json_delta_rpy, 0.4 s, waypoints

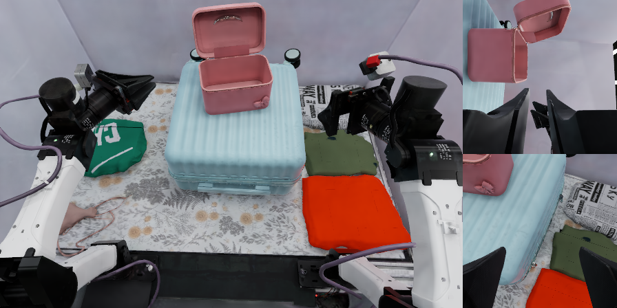R 315 -247 376, 86 32 -39, 35 -94 0, 89. L 364 206 397, 85 -52 -4, 4 0 100, 22. Camera -97 -3 847, 51 0 -86, 3 -100 1

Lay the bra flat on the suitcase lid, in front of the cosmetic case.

{"right": {"position": {"x": -0.6, "y": 0.9, "z": 0.0}, "rotation": {"roll": 0.4, "pitch": 0.3, "yaw": 0.3}, "grip": 1.00}, "left": {"position": {"x": 21.8, "y": 35.1, "z": -60.6}, "rotation": {"roll": -0.1, "pitch": 13.5, "yaw": 14.2}, "grip": 0.60}}
